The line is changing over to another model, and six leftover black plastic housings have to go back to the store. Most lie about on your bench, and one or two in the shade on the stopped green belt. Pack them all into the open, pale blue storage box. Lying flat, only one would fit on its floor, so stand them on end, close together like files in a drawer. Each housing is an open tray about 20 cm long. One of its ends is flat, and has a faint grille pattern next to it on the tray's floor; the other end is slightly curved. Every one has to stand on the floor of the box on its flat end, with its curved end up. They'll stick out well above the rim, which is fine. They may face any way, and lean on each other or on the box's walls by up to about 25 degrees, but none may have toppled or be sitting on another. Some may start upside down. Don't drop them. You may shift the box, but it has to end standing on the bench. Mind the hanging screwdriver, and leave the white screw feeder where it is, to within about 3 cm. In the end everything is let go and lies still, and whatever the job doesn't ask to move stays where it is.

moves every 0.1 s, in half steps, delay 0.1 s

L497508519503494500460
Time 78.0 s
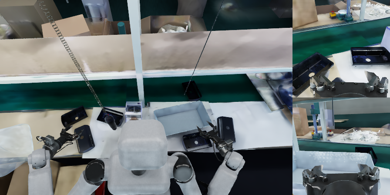C559 R589756350460527588591502541088e566760213 L366752340528556578594500466088e377719198

L495516535506488499460
L501524555508484496460e480494515
L499528570509480495474e471490523
L502542585506474492486
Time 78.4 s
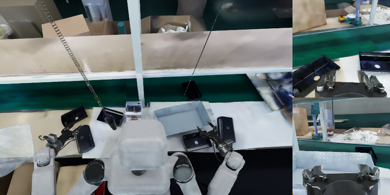C559 R589756350460527588591502541088e566760213 L363755351518551584598501479041e374721202

L501542599508470491494
L509536611504472485500e427518582
L508530616500470482500e413498604
L502528601488470483500
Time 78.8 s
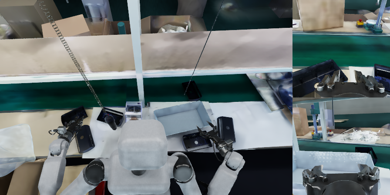C559 R589756350460527588591502541088e566760213 L361763372501548588600492503036e362723216

L502524585483470483500
L497518563482470493500
L495520543480470499500e445440610
L495524525479470503500e454428608
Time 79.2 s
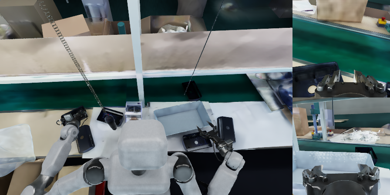C559 R589756350460527588591502541088e566760213 L359767385485559579595486529036e349717239

L492526516478472508500
L492528509480474509500
L492520509482478509500
L495518506486484507500
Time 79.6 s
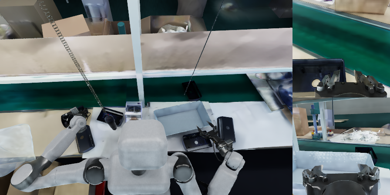C559 R589756350460527588591502541088e566760213 L358772387467568565588496548036e343705258

L493514505489488507500
L496510499492494504500
L500504500
hold
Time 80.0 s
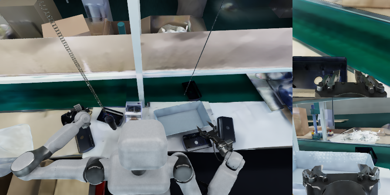C559 R589756350460527588591502541088e566760213 L357774388462570560585501553036e343698267

hold
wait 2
L496516505
L494530508
L491542508
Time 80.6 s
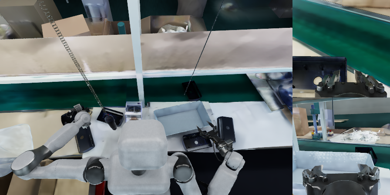C559 R589756350460527588591502541088e566760213 L356776389462570560585500553036e343698269

L490544509
L490542509
L490538509
L494530508
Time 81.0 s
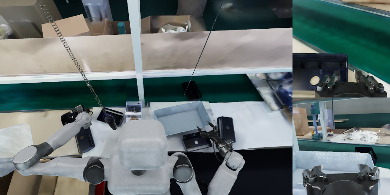C559 R589756350460527588591502541088e566760213 L355784391462570560585500553036e343696274

L493524505
L497514503501500498465
L497506500501500498465
L500502500500500500475
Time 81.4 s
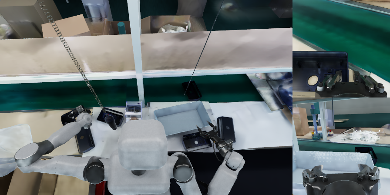C559 R589756350460527588591502541088e566760213 L354787392463570561585500553006e343695276

L498502499500500500494
hold
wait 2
L498490499
L498478499
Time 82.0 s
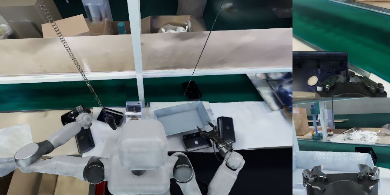C559 R589756350460527588591502541088e566760213 L354786392463570560585500553005e343695275

L502458501
L506440505503502503496
L513446506505514512496
L520458504506524518496
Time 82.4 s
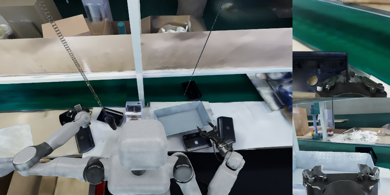C559 R589756350460527588591502541088e566760213 L354778392462568562587503550005e343697271

L525476498504524517496
L524480496504522517496
L517490498502512510496
L508496499
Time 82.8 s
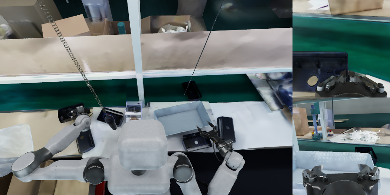C559 R589756350460527588591502541088e566760213 L358775391464563569592512537005e343700266

L503494503
L503494503
L503494503
L503494503
L503496503
L503496503
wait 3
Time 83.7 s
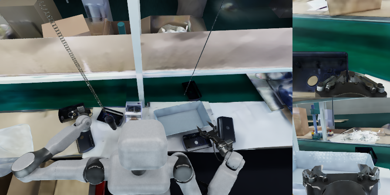C559 R589756350460527588591502541088e566760213 L358774391464563569592512537005e343700266

hold
R483494504502494494460 L512496502505508507496
R468488507505488488460 L523492504507518514496
R444478514508480481460 L539496496509526518496
R433474517512474476477 L547494497512532523496
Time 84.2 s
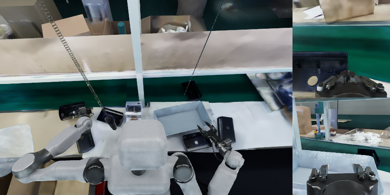C559 R584754351456527586588494547047e569759214 L362771393466555576594519528005e343701263

R417468522514468470489e544480510 L561490496514540530496
R408464523515466466500e555474515 L568490494516544534496
R401464522515462463500 L572488492518546538496
R398464522517462464500 L570490491518546538496
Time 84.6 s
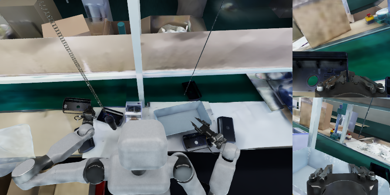C559 R567747356444530577571469564037e578755219 L376766394482536591591542502005e343704257

R398462522518462463500 L570488491519544539496
R398460522518462463500 L567486488518544541496
R398460522518462463500e589454569 L568486487518542544496
R398462522519462461500e591442578 L557480488520540545496
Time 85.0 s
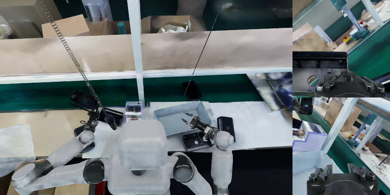C559 R547739361434538565541446573037e593749231 L392760393505519598571569483005e344705253

R400464521518462460500 L564480486520540545496
R401462519518462460500 L557476485521536546496
R402464517520464460500 L560472485522534549496
R403466516520464460500 L557470485522534549496
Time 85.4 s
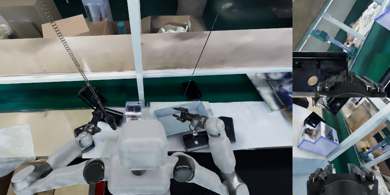C559 R527732365431550553504430571037e610732250 L407755389529509595536591480005e344706250

R403466516519464459500 L560466485523534548496
R406466516520466457500 L558464486524532549496
R406466516523468457500 L557462491523532548496
R406466516523468457500 L558458493520530545496
